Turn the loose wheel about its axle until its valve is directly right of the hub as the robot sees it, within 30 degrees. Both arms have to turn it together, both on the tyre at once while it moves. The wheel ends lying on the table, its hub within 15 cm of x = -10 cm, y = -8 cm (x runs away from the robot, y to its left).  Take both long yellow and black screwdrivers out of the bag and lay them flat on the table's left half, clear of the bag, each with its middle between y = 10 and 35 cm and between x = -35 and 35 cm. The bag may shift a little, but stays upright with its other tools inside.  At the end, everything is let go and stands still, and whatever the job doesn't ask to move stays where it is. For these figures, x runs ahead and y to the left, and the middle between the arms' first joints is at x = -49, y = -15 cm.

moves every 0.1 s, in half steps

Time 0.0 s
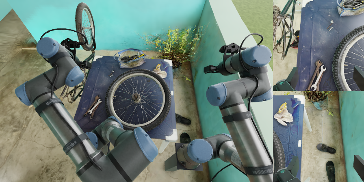C559 R604662375503587548600500494088 L419665386503589545600499496088

R486512493498504501500 L517510510501510502500
R473524485498508501500 L534518518499520504500
R447546471494514502500 L567536534499538511500
R432558462494518502500 L584546543499548513500
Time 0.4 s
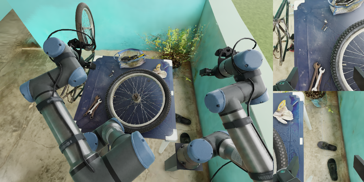C559 R600665372505588547599500489088 L424667388505589545599502485088

R413572455490522503500 L608558554498560517500
R408578450492526502500 L613560558498562517500
R403582448490526503500 L618564561499566519500
R403582448491526505500 L616564560498566517500
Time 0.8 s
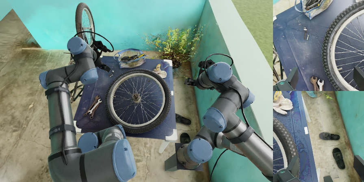C559 R581681362511591540596501472088 L447680400513591540582513444088

R403582448491526505500 L618564559498566517500
R403582448490526503500 L618562559498566517500
R403582448492526502500 L618562561500566516500
R403582448490526503500 L616562560498566517500
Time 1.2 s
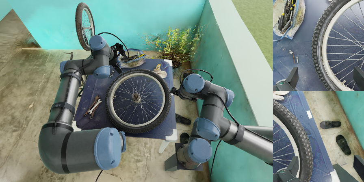C559 R563696353515594532590501457088 L468691411519593532551519416088

R403584448490526503500 L616562560499566519500
R403586448490526503500 L616562560499566519500
R408592450490526503500 L614570560500562516500
R413598453490524503500 L609576560500560515500
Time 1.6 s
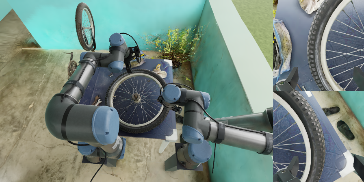C559 R546712344517596524582500442088 L489704422520595524511522403088

R430600465492520502500 L595582553499550513500
R448600475494516502500 L581584546499542511500
R475582490496510501500 L553574533500524506500
R491566498 L533562524501512504500
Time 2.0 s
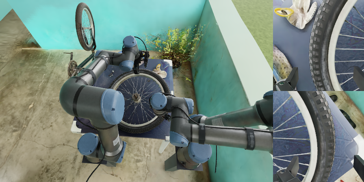C559 R537729340518597519576498435088 L502718429519596519487521403088

R501534504 L513532511
R501516502 L505516503
hold
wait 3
R505516503 L503516505
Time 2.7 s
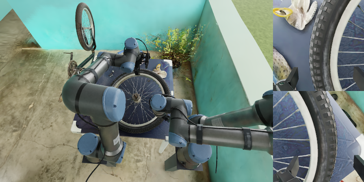C559 R538732340518597518576498435088 L504721430518596519486521403088

R508532508 L508532508
R513544511 L511546511
R511544511 L513548511
R511540509 L511544509
